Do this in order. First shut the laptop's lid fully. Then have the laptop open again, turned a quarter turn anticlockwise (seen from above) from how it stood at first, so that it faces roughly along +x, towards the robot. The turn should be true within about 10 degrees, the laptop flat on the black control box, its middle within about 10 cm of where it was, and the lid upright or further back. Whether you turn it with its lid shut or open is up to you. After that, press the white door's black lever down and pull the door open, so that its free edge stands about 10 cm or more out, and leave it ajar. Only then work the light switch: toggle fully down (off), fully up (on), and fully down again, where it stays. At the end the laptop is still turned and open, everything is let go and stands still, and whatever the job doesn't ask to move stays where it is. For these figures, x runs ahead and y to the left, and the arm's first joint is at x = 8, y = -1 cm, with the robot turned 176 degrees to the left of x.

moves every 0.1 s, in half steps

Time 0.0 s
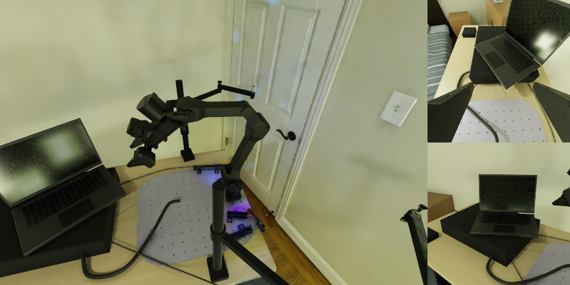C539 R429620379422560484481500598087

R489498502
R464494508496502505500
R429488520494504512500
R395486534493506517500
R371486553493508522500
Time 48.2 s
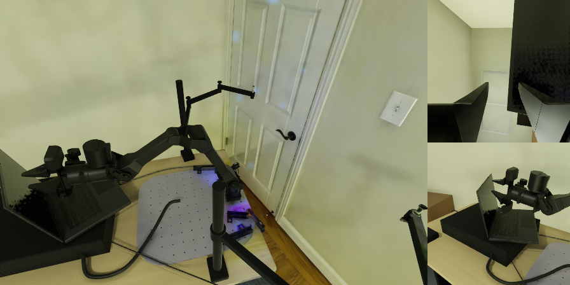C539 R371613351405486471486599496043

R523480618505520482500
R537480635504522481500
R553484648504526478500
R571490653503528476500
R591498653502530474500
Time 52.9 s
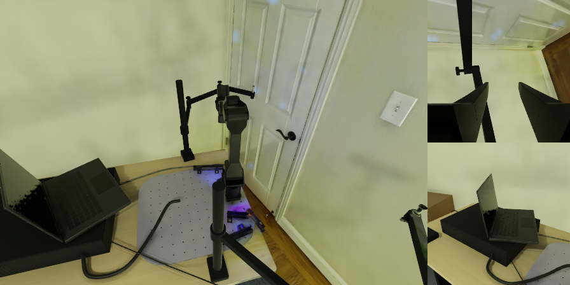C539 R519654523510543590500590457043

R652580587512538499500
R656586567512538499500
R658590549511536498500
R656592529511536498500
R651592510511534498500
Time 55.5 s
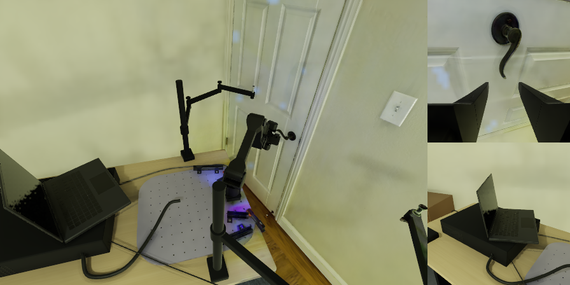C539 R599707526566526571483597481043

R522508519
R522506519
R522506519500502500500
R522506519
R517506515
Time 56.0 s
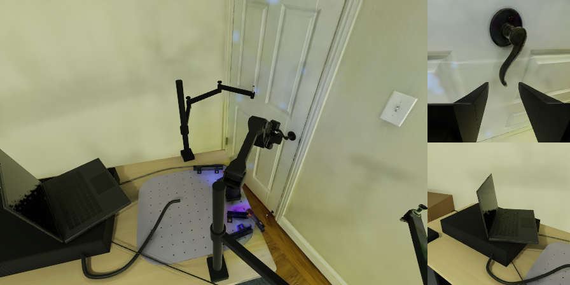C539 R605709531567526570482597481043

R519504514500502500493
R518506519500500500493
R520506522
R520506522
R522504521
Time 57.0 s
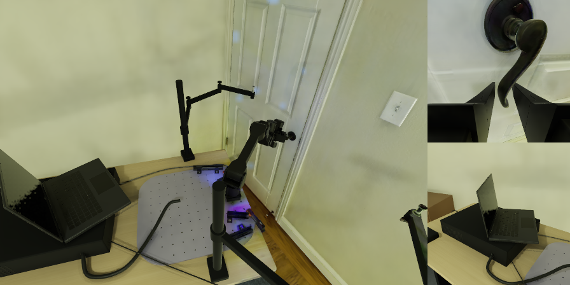C539 R613713539566527569485596477020

R499524503467490484495
R500526500468490486500
R502526499469490487500
R501526497468490488500
R501526494466488489500
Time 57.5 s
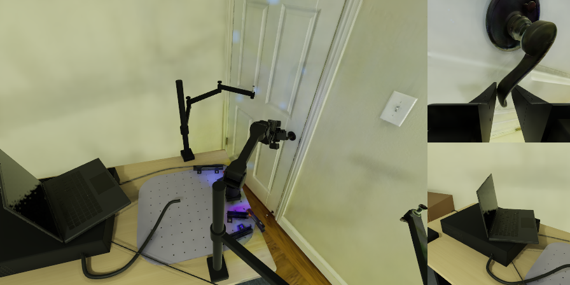C539 R614718539564538567500587451020

R503528493466488489500
R503530491465488492500
R502532489465488495500
R502530489465486495500
R503530486464486498500
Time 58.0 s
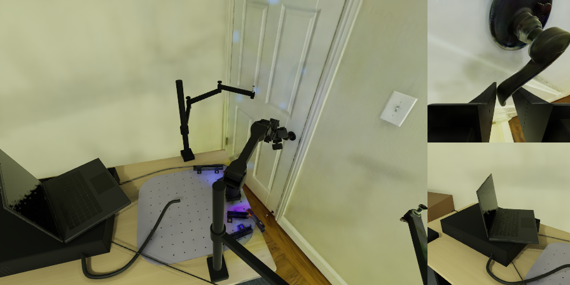C539 R614722538559551562513570430021

R506528484464486501500
R506530481465488502500
R506528481465486505500
R510526479466488507500
R507516485479492505479
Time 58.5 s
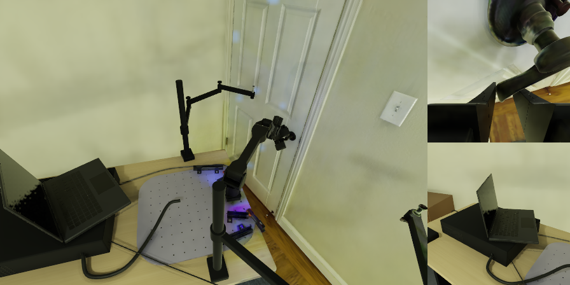C539 R615727536550568553521550416020

R504512488489498502479
R505510489496502501483
R504502495499502498486
R503500498499502498486
R504502495497500499486
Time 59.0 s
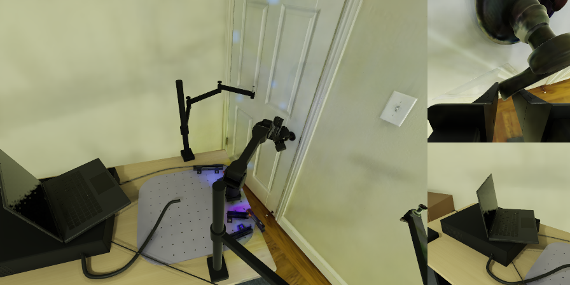C539 R615728535549570551521548415015

R493500493499500503490
R482500488499502506490
R475504485497502507490
R475500488503504505490
R474494494511506502490
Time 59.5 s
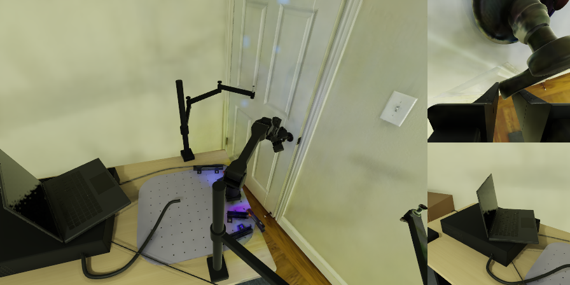C539 R610728532547572551517550415014

R472492495516508501490
R473492497516508501490
R474488498520510501490
R475484503524512500490
R481486504522510500490
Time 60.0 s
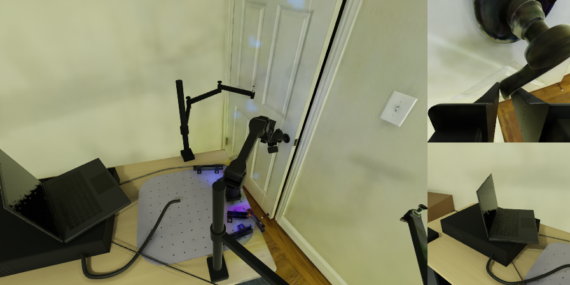C539 R604727531551564558511562422013

R481482504524510503490
R475480503529512504490
R472476502533514506490
R471474500533512506490
R471474500535512508490
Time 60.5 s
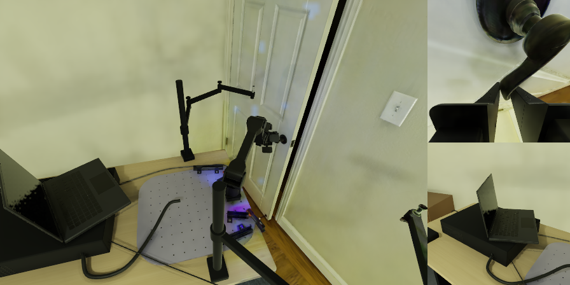C539 R597722532555550567499580441011

R470476499536512509490
R473472499534510511490
R472472498534508511490
R473474497534508511490
R472474495535508512490
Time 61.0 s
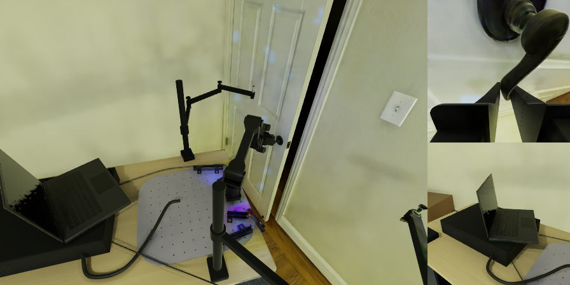C539 R590717531558535574487593466010

R475470495535506512490
R472472495535504512491
R486480497522502507491
R493492500509500503491
R499494503
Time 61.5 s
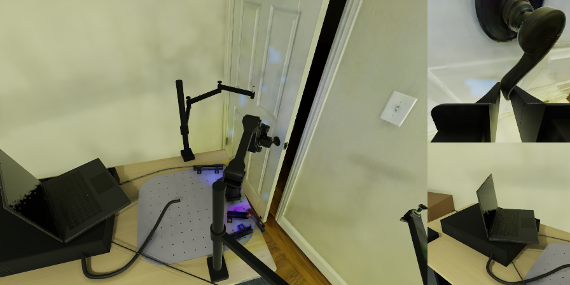C539 R586713529558525577479597484010

R499494503
R499496503
R499496503
R499496503
R499496503
hold
R501496502
hold
R500500500500500500534
R500500500500500500534
R500496500500500500530
R499506498497500499508
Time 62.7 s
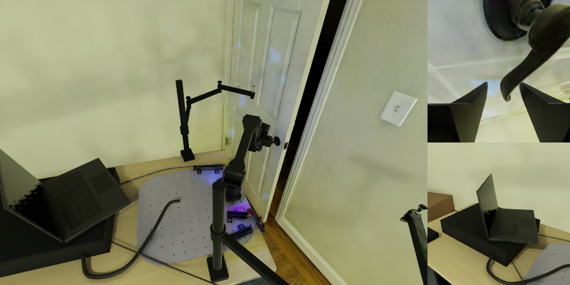C539 R586711530559524577480597486045

R499506498
hold
hold
hold
R489484481498498501500
R478466462496498501500
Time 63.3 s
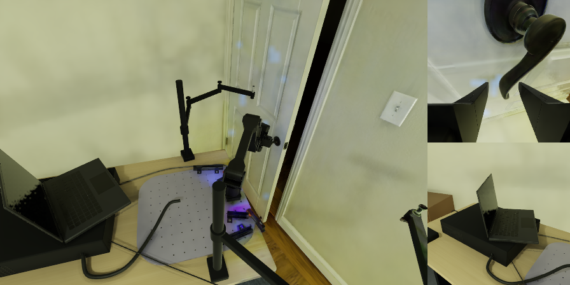C539 R585710527558526577479596484043

R467446442493494500500
R458434432491492501500
R453432425491492501500
R452430424491492501500
R454432422491494501500
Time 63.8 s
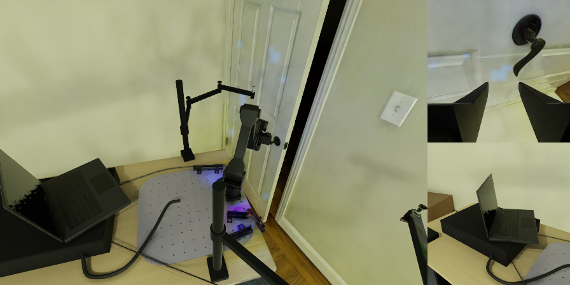C539 R575693510554531578480595476043

R455430424491494501500
R453432425491492501500
R453430425490492500500
R471458454493494500500
R490486485
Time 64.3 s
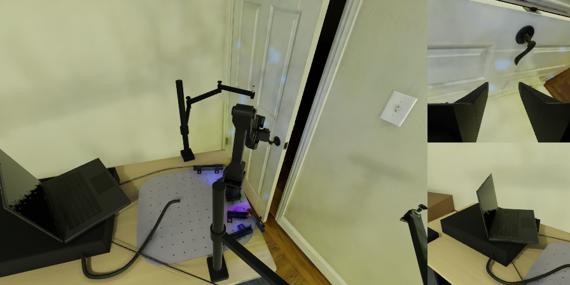C539 R566678495549537579481593469043

hold
hold
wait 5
R512496499502504499500
R542480498503510498500
R586456491508520494500
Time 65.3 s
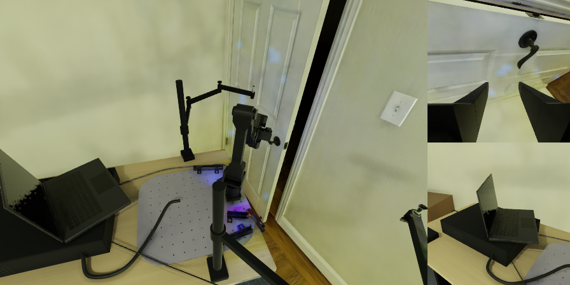C539 R572675495553535577480594471043

R628432477512530492500
R657412457513538491500
R679392432514544488500
R689378401513548484500
R685368370512550482500
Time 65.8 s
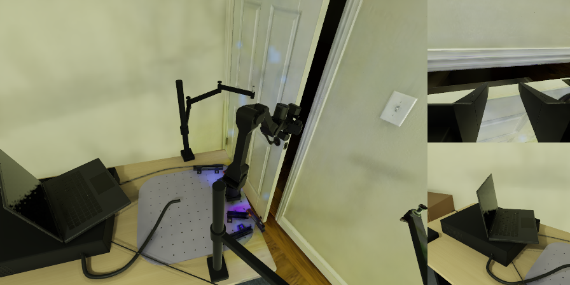C539 R614651479581520556483598489043

R671362343512550482500
R647362326509550482500
R618366319506548481500
R587380326505542482500
R559398345503536486500
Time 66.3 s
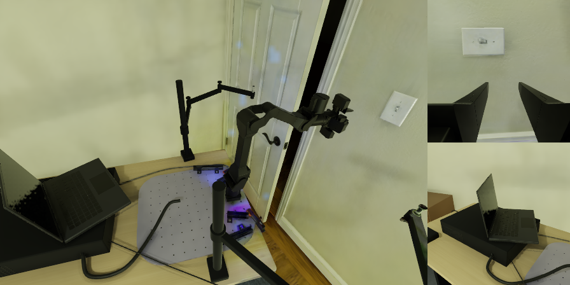C539 R645619437598503520497600500043

R534422384502526489500
R516454431500516493500
R505482472501506497500
R501496494
hold
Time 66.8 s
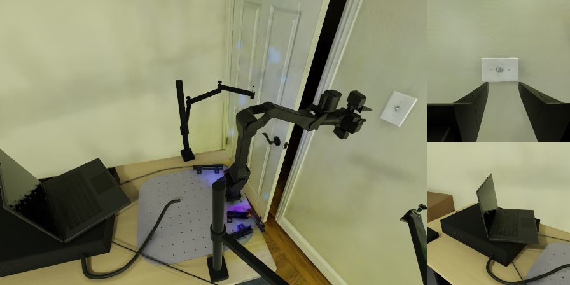C539 R649610424599499510501600500043

hold
hold
R507498503
R526494506
R553488510
R573488515500502500500
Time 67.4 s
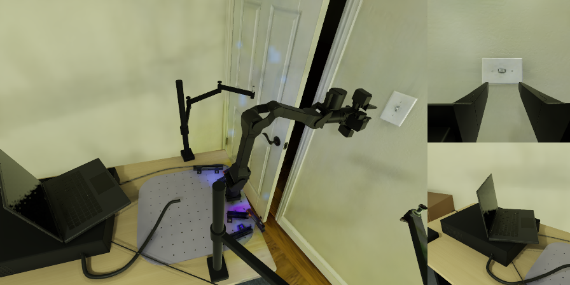C539 R656609426599499510501600500043

R585490517
R589496516500504500500
R585502514
R572504513500504500500
R558508511
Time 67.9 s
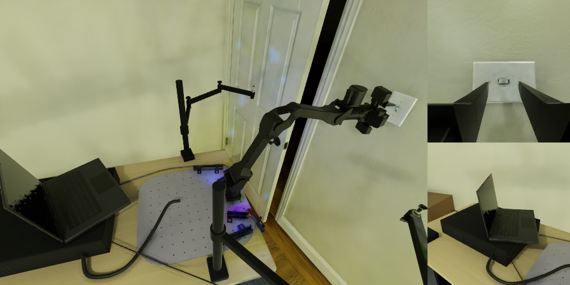C539 R676609430600499508501600500043

R535506505
R516504501
R503502501
hold
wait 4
R508500504
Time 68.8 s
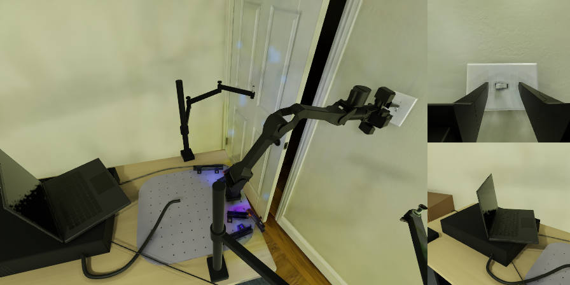C539 R679610431600499507501600500043

R511498509
R513498508
R508504509
R505510504
R504512502
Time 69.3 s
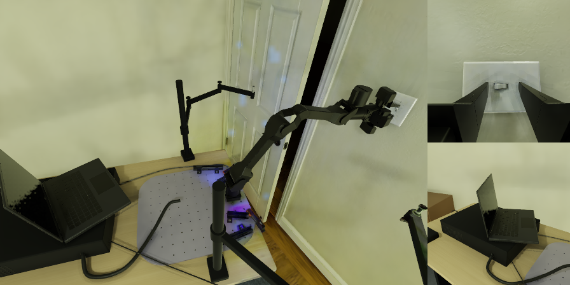C539 R681611432600499507501600500043

R503510501
R502512499
R500508500
R498506501
R499508498
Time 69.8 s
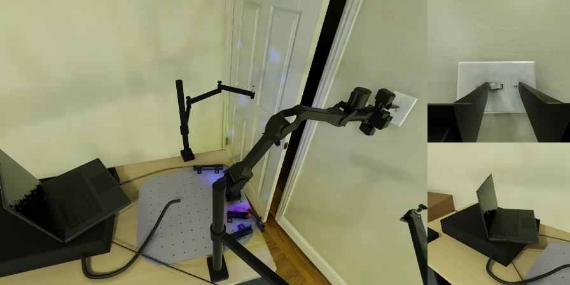C539 R681613432600499507501600500043

R499508498
R498508497
R497512499
R497512499
R499510498
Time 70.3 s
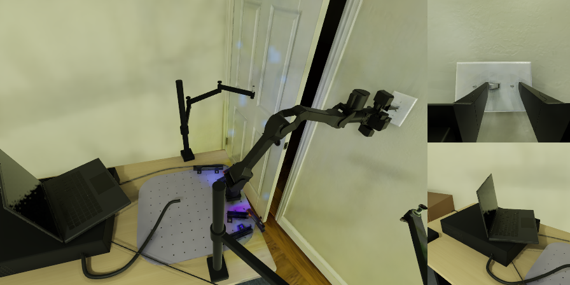C539 R681614432600499507501600500043

R498510497
R499510498
R499512498
R497508499
R499508498
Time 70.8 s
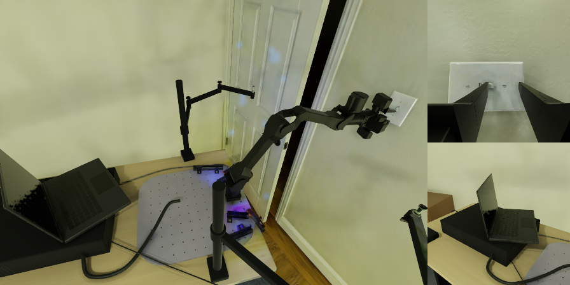C539 R680617432600500507500600500043

hold
hold
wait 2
R502472503
R505444504
R505448504
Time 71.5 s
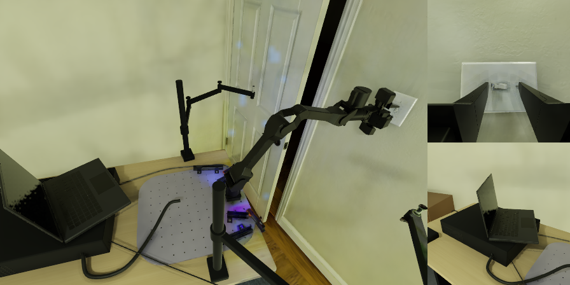C539 R681610432600499507501600500043

R504470502
R504488502
R502490499
R499488496
R498488497
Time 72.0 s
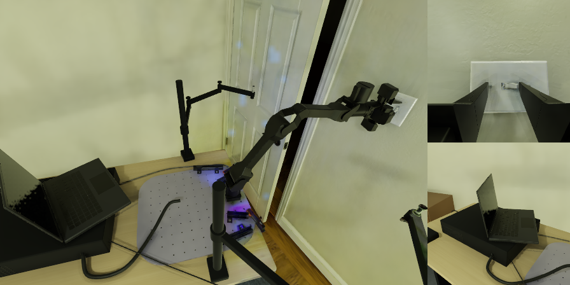C539 R681608433600500508500600500043

R496488498
R495486496
R495484496
R495482496
R495480496
